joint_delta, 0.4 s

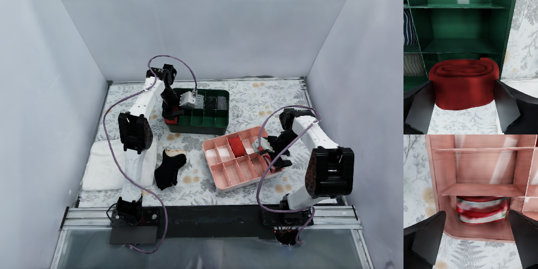R joints 0 89 62 -76 -26 -109, 216 -262 99, -21 43 -88, 95 30 -8, 84. L joints -16 138 136 -84 17 78, 457 167 114, 0 -30 -95, -100 7 -2, 74. Camera -174 8 967, 51 3 -86, 0 -100 -3

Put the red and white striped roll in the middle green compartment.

R500533439603500500499 L501516434578505500489
